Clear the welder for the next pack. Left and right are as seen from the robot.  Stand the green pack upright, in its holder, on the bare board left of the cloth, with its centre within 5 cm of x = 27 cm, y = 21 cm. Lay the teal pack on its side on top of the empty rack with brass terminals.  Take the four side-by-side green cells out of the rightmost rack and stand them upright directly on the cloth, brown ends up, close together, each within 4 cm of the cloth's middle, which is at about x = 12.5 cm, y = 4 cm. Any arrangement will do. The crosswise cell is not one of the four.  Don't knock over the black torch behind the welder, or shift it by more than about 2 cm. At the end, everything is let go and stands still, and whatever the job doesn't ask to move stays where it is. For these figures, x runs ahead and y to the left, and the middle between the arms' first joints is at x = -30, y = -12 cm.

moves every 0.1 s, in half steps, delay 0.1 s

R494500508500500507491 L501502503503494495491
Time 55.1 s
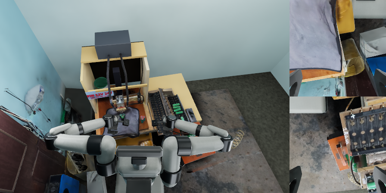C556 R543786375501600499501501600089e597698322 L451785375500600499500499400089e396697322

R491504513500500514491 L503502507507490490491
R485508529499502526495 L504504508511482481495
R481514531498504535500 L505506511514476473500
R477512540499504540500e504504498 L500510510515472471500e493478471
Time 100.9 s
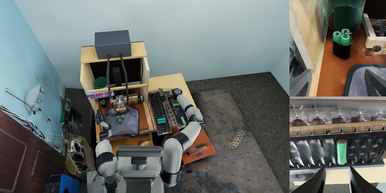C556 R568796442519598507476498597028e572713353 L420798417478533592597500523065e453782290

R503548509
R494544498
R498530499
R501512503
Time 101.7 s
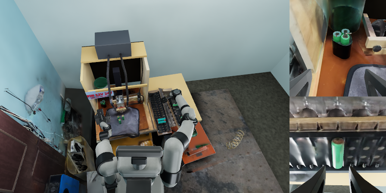C556 R569804443520598505475500597028e564718357 L420798417478533592597500523065e453782290

R501516503
R506532502
R506548499
R501552498
R497544498
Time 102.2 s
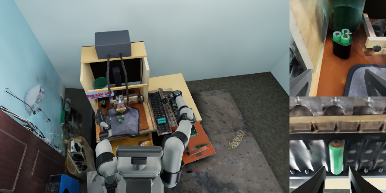C556 R572812444521598506476499597028e560722359 L420798417478533592597500523065e453782290

R494536498
R496526499
R498520496
R496512495499500502472
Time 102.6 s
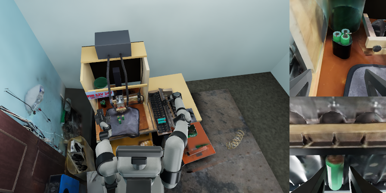C556 R572816444520598506475499597028e558725360 L420798417478533592597500523065e453782290

R498504499500500500472
R498504499500500500483
R498504499500500500483
R497502501500500500483
R498504499
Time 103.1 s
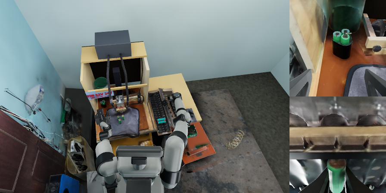C556 R572816444521598506475499597018e557726360 L420798417478533592597500523065e453782290

R498504499
R498504499
R499504497
R498504496
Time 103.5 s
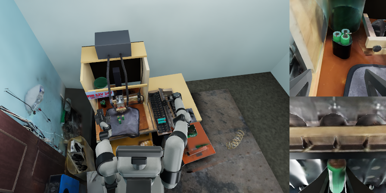C556 R572816444521598506475499597018e557726360 L420798417478533592597500523065e453782290

R498504499
hold
R498504496
R498504496
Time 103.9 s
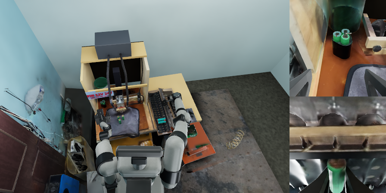C556 R572816444521598506475499597018e557726360 L420798417478533592597500523065e453782290

R503480499
R507458500
R496430499503504507490
R501434498505508506490
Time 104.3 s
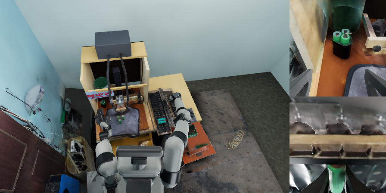C556 R569812440517599503476501597018e562720358 L420798417478533592597500523065e453782290

R488414497509508511490
R450428471510514524490
R433440449510518536490
R440452439510522536490
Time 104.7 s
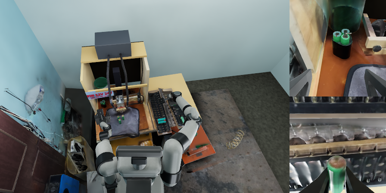C556 R554801433496600508486491599018e575711350 L420798417478533592597500523065e453782290

R439460437510522536490e571474442
R430462440508520537490e559484446
R427466443507522539490
R430478443506522538490
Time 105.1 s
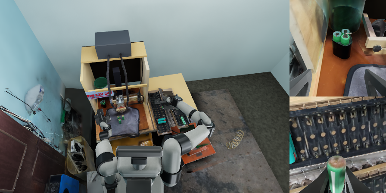C556 R539794422472595516501484599018e585707342 L420798417478533592597500523065e453782290

R427480448507520539490
R423486453507520539490
R423488457507522539490
R418492461506520541490
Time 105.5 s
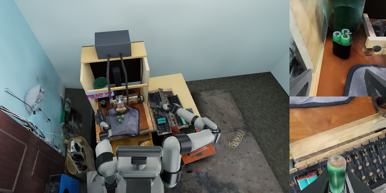C556 R519792411447580528523482596018e590711335 L420798417478533592597500523065e453782290

R415494464506518541490
R415498469506520541490
R414502470508520542490
R412506474508518542490
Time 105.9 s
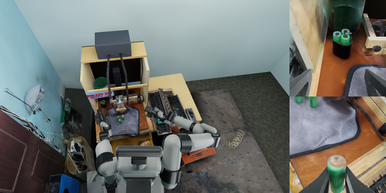C556 R502792405431560541540485590018e590722332 L420798417478533592597500523065e453782290

R406508475507518543490
R405508476507518543490
R406510477505518542490
R412524491505514532490
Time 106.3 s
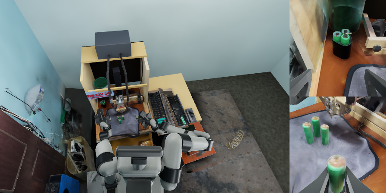C556 R485794400423538551553494585018e584738331 L420798417478533592597500523065e453782290

R407534502506512526490e430610486
R417538516504508515490e425596490
R423544518500502507490
R443536519
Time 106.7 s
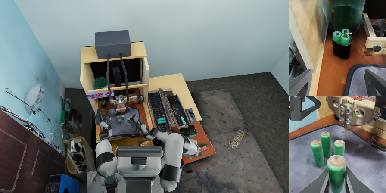C556 R468805402422529556558499581018e571756330 L420798417478533592597500523065e453782290

R458522522
R471512514
R482508509
R491502506e490512493
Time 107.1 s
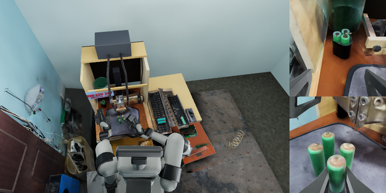C556 R463808405422528556558499581018e564761331 L420798417478533592597500523065e453782290

R498496506e496508492
hold
R497496498
R497496501
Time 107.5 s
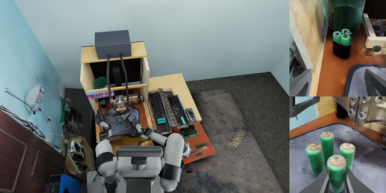C556 R463808405422528557559499581018e564762330 L420798417478533592597500523065e453782290

R497496501
hold
R501500498
R504506498
R503506499499500502517
R502502501499500502517
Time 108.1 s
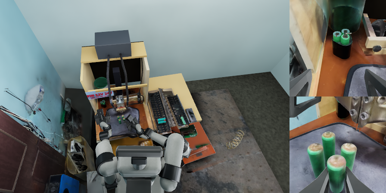C556 R462808405422528556558499582025e564762330 L420798417478533592597500523065e453782290

R503502502500500500515
R504504501
R503502502
R503502502
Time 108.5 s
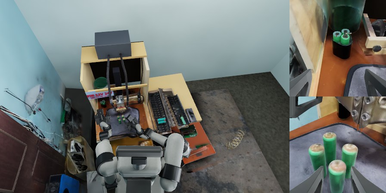C556 R462808405422528556558499582033e565761329 L420798417478533592597500523065e453782290

R503502502
R518492491
R532482478
R552470463
R565466455e571470464
R559474463e559476463
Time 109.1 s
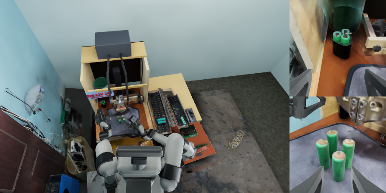C556 R471801398421526555557499582033e573758326 L420798417478533592597500523065e453782290

R546490471
R530502477
R521496487
R508498491
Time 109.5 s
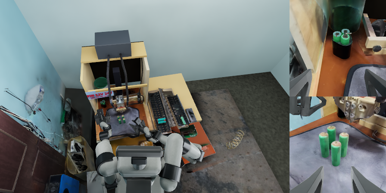C556 R478800395422528555557498582033e580754322 L420798417478533592597500523065e453782290

R501498496
R498498496
R498498496
R498498496
R498498496
R498498499
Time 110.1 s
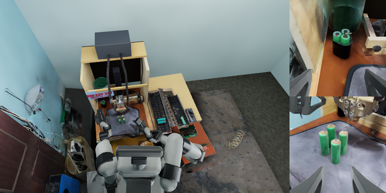C556 R478800394422528556557498582033e581753322 L420798417478533592597500523065e453782290

hold
hold
hold
hold
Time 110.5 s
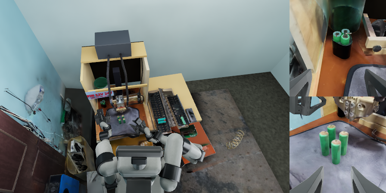C556 R478800394422528556557499582033e581753322 L420798417478533592597500523065e453782290

hold
hold
hold
hold
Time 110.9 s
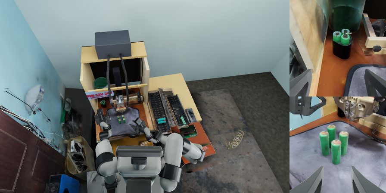C556 R478800394422528556558499582033e581753322 L420798417478533592597500523065e453782290

hold
hold
hold
hold
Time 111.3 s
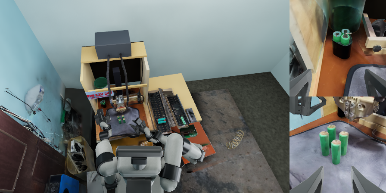C556 R478800394422528556558499582033e581753322 L420798417478533592597500523065e453782290

done
